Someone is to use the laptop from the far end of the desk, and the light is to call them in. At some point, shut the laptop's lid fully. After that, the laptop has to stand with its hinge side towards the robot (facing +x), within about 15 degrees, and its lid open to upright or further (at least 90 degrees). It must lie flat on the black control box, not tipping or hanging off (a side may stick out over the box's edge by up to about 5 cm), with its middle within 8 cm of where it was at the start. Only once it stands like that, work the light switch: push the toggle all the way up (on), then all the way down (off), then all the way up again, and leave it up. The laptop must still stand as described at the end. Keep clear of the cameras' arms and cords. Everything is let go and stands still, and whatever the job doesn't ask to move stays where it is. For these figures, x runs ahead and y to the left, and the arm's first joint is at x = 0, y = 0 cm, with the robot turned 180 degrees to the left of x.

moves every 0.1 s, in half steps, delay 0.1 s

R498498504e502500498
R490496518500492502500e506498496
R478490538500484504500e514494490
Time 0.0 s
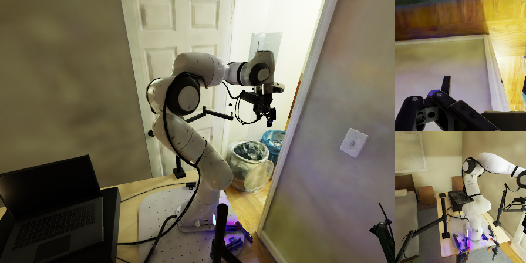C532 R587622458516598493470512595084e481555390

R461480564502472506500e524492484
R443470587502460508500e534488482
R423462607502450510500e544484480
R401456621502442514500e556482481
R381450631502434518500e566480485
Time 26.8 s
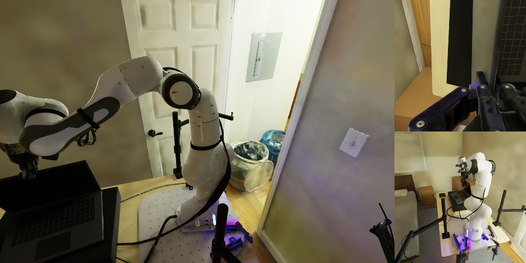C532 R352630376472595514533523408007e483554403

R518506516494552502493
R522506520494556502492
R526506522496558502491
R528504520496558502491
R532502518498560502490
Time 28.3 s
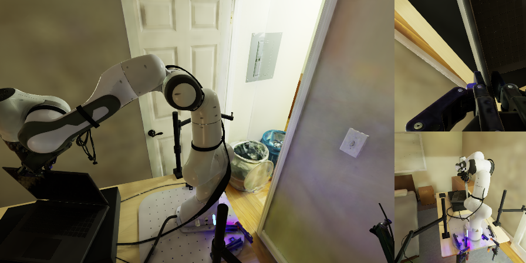C532 R360631380482597517457508410013e487553400

R538504520502560504490
R538504520500562504490
R538504520502560506490
R538504520502562506490
R540504520502560506490
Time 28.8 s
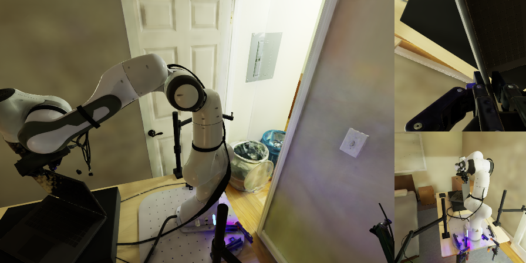C532 R363631380485597518434504425014e488552398

R542504522502562504490
R544504522502562504490
R544504524504562504490
R548504524504562502490
R552504525504562502490
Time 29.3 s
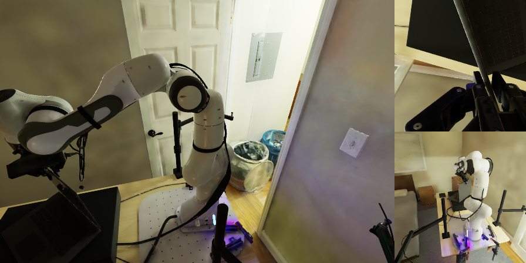C532 R367632378488598519416500446015e491551396

R556504525506562500490
R558506525506560500490
R552506529508548498490
R550506531508546498490
R550506531508544498490
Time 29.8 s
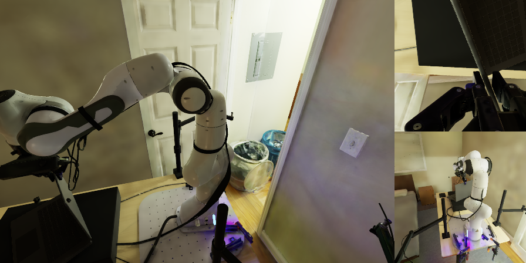C532 R371632376491598518405497468015e493551394

R550508529508546496490
R546508530508540496490
R546508530508540496490
R548510528508542496490
R548510528508540496490
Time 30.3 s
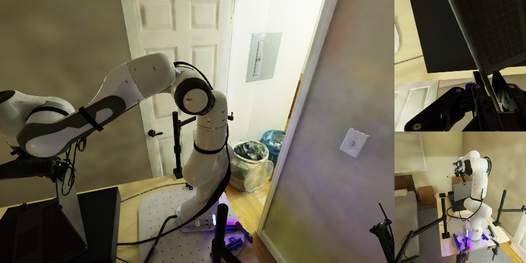C532 R373632375492598518402496481016e494550392

R544508532508534494490
R542508536508528494490
R538508536510524494490
R538508538510522494490
R538508538510522492490
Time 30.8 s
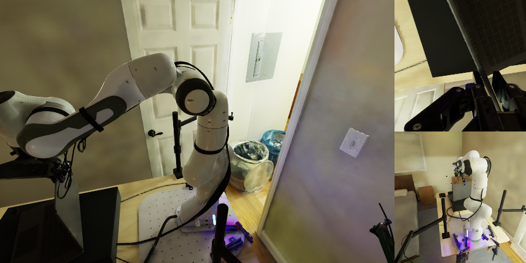C532 R374632374493598518401495489016e495550391

R534508536510518494490
R528506532508512494490
R520504522506506496490
R514504512504502496490
R510502508
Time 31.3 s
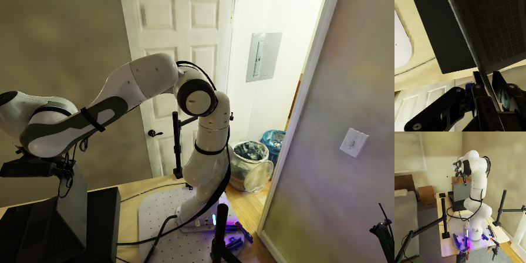C532 R378632378496598521400497497016e497550390

R508502504
R508504504
R506504504
R506504502
R504504502
R504504502
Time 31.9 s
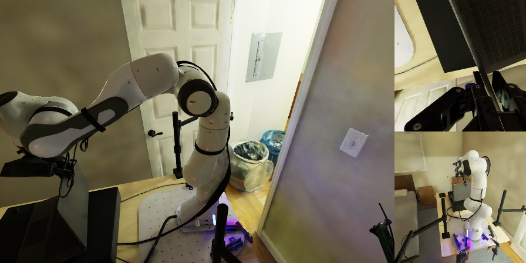C532 R378632379497598522400498497016e497550390

R502502502
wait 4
R502502494500506500490
R504502488500512500490
R506502476500520500490
R506500468500524500490
R500500464500524502490
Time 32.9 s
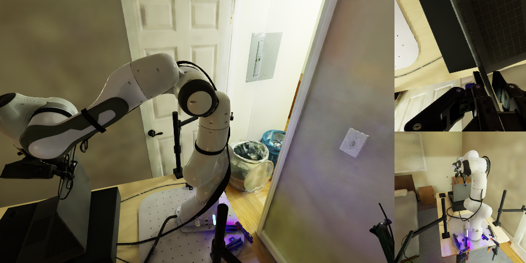C532 R381633378500597523400499502016e497550390

R492498462498524504490
R484496468498518504490
R480496474496512504490
R476510480494506504490
R474522482494504504490
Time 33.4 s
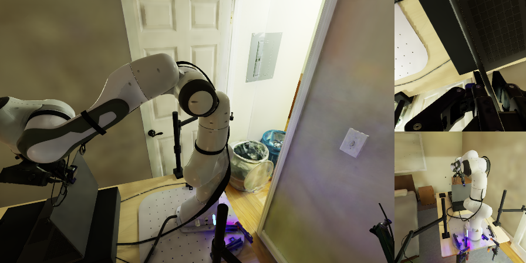C532 R383633375502597525401499513016e497550390

R472534482494504504490
R472544482494504504490
R472540482494502504490
R472532482494502506490
R474520482494502506520
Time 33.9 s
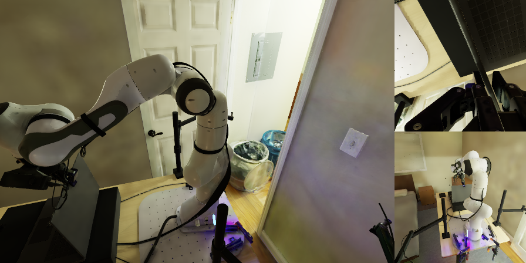C532 R383637375504597526401501513016e494550391

R474514482494502506520
R474510484492502508520
R478516472490498504511
R484522468488496502500
R486524468488494500500
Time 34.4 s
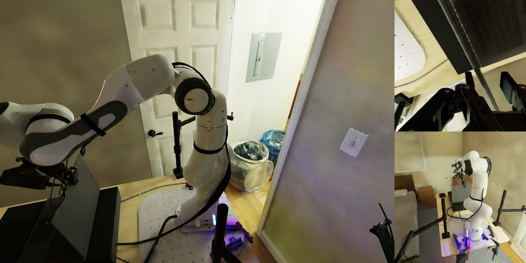C532 R381636376502596527401498516036e494551392

R490522472490496500500
R494516482492498500500
R496510488
R498506490
R500502494
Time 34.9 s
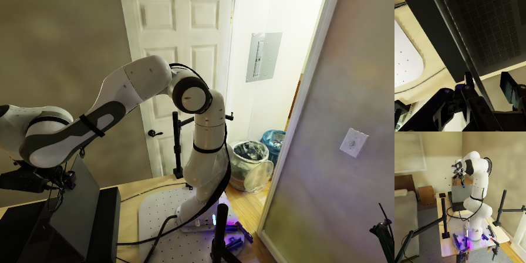C532 R380639373502597523401498515036e492551394

R502500496
R520504502500488498500
R538506510500478498500
R556508521502470496500
R570506537506466498500
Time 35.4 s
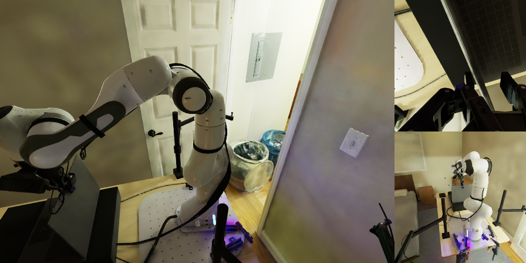C532 R381641370502598518400500509036e493551392

R576502545510464498500
R579500551512462500500
R581502551512462500500
R585508549510462498500
R593518549510468496500
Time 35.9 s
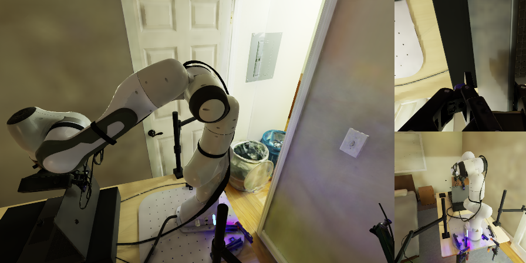C532 R390643372499599517401501486036e506550382

R600526547510476496500
R582522541508484498500
R562514535508492498500
R544474528506494498500
R534438522506496498500
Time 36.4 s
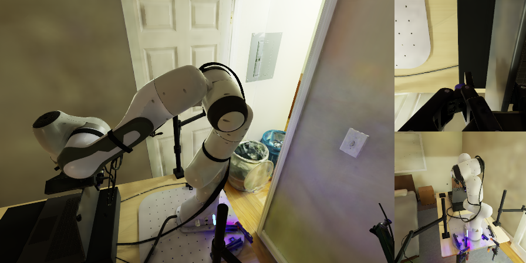C532 R400647376497598519403502475036e518551375

R528394520
R526358514502498496500
R524336502492498492540e530502506
R524330494482498488540
R524332488472498484540
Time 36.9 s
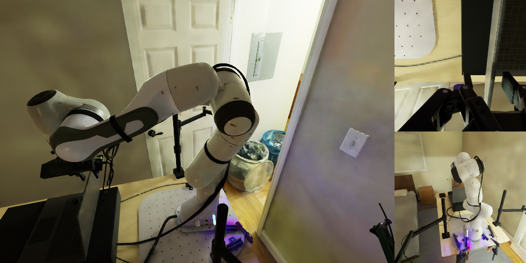C532 R401632378496598519403501475039e523552373

R522338486464498482535
R518340484462498480526
R516344484460496480516
R512356486462496480508
R510368490466496480500
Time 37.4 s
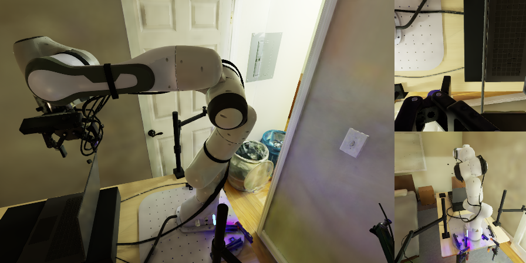C532 R404601374503600497403503476084e520550378

R510408496476496484500
R508444502486498488500
R512472506494498490500
R516484506498500492500
R520486506500500492500
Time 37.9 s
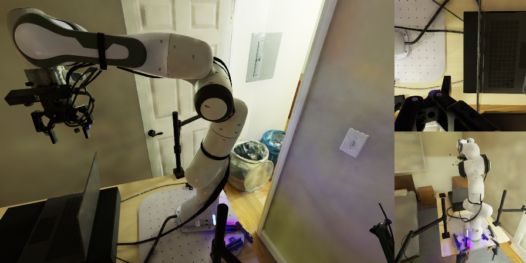C532 R403588372508599485404504474084e512549384

R520486504500500492500
R516486506
R510492506
R504496506
R500502504
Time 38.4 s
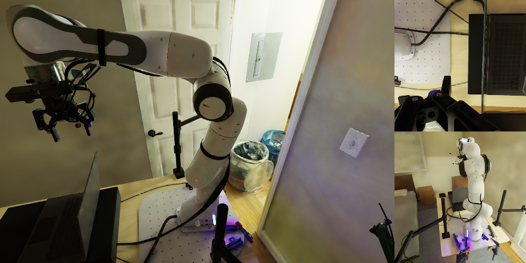C532 R405586373511598485404507473084e512549385

hold
hold
hold
hold
hold
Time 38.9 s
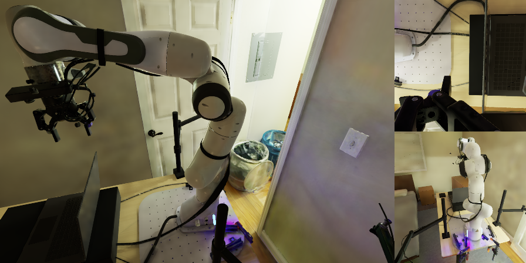C532 R405587373512598484404507474084e511549386

hold
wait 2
R496500508498500502500e504500498
R488500528492504506500e504500502
R475502560482506510500e502500506
R459502598470510518500e502498512
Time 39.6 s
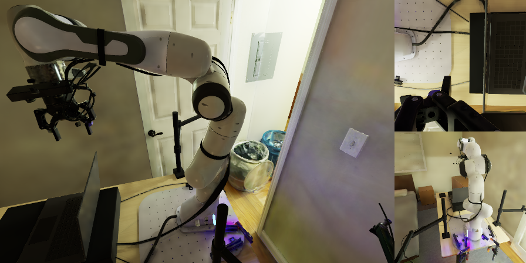C532 R405586375511598484403507475084e511549386

R449504639460514526500e500498516
R444504681452520537500e502498520
R450500723449526549500e506498522
R467492762453534564500e512498522
R493482796461542574500e520498520
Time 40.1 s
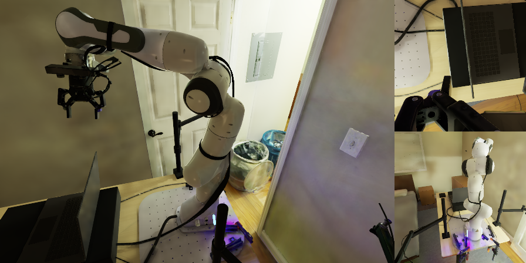C532 R396585407490591460402484489084e511548391

R506486712475532558500e520500508
R534478728485538564500e522500504
R565470759493548572500e528500500
R558476701497540558500e524500494
R611474741505550564500e528500492
